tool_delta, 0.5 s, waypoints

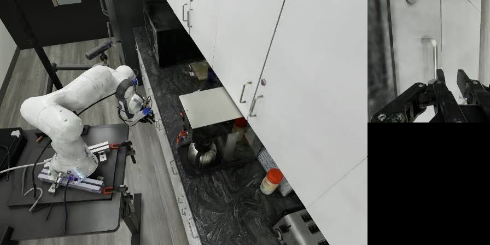R -239 1241 1100, 53 85 1, -83 52 -20, 24. Camera 1162, 0 75 66, 100 0 0

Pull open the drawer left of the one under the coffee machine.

R506491573504501495500
